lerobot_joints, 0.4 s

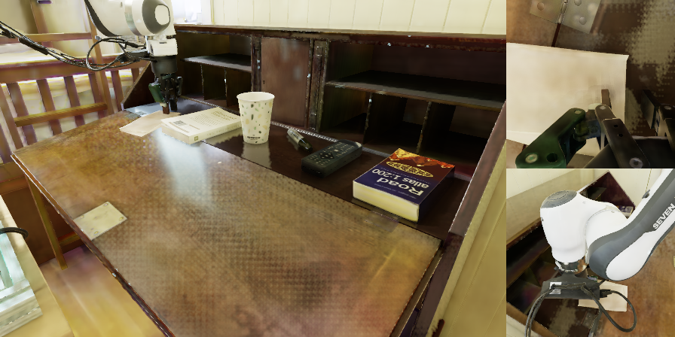R joints 3 32 19 -112 -18 143 103, 572 229 14, 0 0 -100, 93 37 0, 36. Camera 83 -642 289, 63 63 -45, 71 -71 -1
{"j1.pos": 3.1, "j2.pos": 32.3, "j3.pos": 18.8, "j4.pos": -112.1, "j5.pos": -18.4, "j6.pos": 143.0, "j7.pos": 102.7, "grip.pos": 41}

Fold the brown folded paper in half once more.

{"j1.pos": 3.0, "j2.pos": 31.9, "j3.pos": 18.8, "j4.pos": -112.5, "j5.pos": -18.4, "j6.pos": 142.8, "j7.pos": 102.6, "grip.pos": 41}
